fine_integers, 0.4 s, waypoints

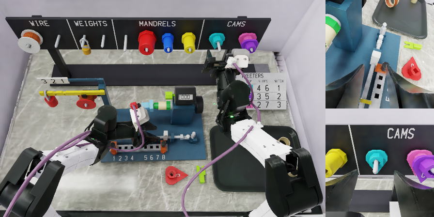R 516 -209 294, 97 1 23, 1 -100 1, 70. L 314 1 115, 19 -96 -22, -96 -23 16, 42. Camera -24 5 951, 46 -3 -89, -2 -100 3
51583,-20923,29423,-19458,-241,-24623,7003,31384,102,11545,16042,-11057,11165,4206

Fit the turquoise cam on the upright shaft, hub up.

51635,-21024,29931,-19314,-52,-24751,7044,31214,111,11485,16044,-11041,11080,4240
